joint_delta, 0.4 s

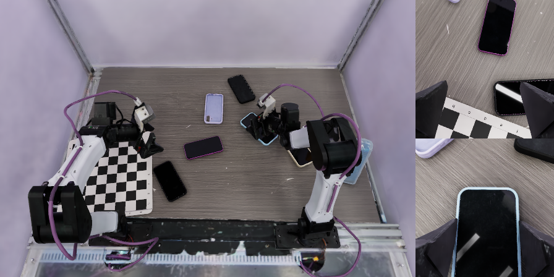R joints 7 111 46 35 -32 -17, 433 -168 22, 66 61 -44, 68 -73 -1, 75. L joints 1 74 49 -30 51 44, 292 193 150, 38 -77 -51, -88 -46 5, 89. Camera -175 -8 956, 50 3 -87, 1 -100 -2

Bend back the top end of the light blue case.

R502435536395500501460 L410609585463573617501
